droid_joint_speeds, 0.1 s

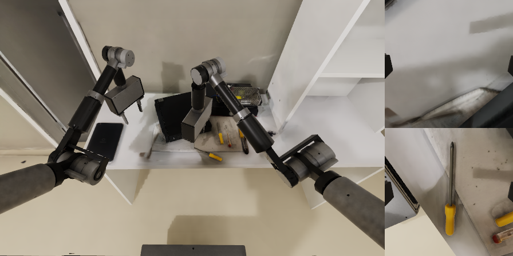R joints 154 -105 -122 -55 24 116 -25, 575 -15 94, 0 -1 -100, 90 -44 1, 82. L joints -136 -101 107 -65 -6 111 -79, 710 271 80, -1 -2 -100, 84 -54 0, 82. Torso joints 492. Base. Camera 146 -1 684, 63 1 -78, 1 -100 0

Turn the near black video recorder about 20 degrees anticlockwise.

[0.00, 0.00, 0.00, 0.00, 0.00, 0.00, 0.00, 0.00, -0.22, -0.11, 0.05, 0.40, 0.01, -0.15, -0.44, 0.00, 0.000, 0.000, 0.000, 0.00]
